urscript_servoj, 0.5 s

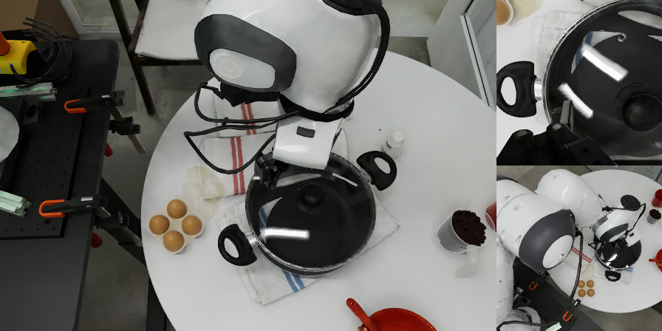R joints 14 32 -21 -126 17 151 44, 523 -85 215, -9 -3 -100, 88 46 -9, 73. Camera 451 -351 765, 0 46 -89, 100 -6 -2
servoj([0.2473, 0.5593, -0.3661, -2.1952, 0.2896, 2.6331, 0.7607])
rq_move(45)

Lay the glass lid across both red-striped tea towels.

servoj([0.1679, 0.6225, -0.3071, -2.1085, 0.3513, 2.6805, 0.6974])
rq_move(46)
